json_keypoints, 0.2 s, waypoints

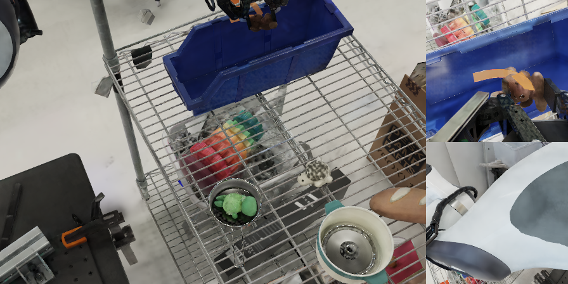R 733 383 168, 25 0 -97, 94 -24 25, 44. Camera 365 -259 904, 20 49 -85, 92 -39 0
{"arm": {"points": [702.6, 383.7, 283.7, 703.2, 390.9, 159.8, 762.9, 375.6, 175.5]}}

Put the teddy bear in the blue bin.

{"arm": {"points": [706.7, 385.3, 234.7, 724.3, 389.0, 115.4, 747.0, 383.2, 121.0]}}
